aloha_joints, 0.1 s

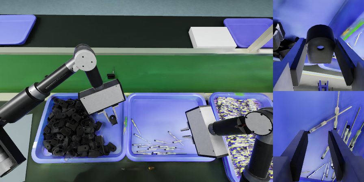R joints 108 -80 -87 -116 26 127 92, 340 -302 83, 9 19 -98, -98 -15 -12, 20. L joints -127 -105 141 -73 -49 110 -89, 407 3 90, -42 -19 -89, 41 -91 0, 26. Camera 253 -92 630, 47 -2 -88, -1 -100 2
[-2.222, -1.832, 2.462, -1.271, -0.862, 1.912, -1.561, 0.32, 1.878, -1.393, -1.524, -2.018, 0.447, 2.217, 1.607, 0.24]

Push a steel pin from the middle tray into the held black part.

[-2.222, -1.832, 2.462, -1.271, -0.862, 1.912, -1.561, 0.00, 1.865, -1.484, -1.546, -2.025, 0.234, 2.252, 1.885, 0.24]
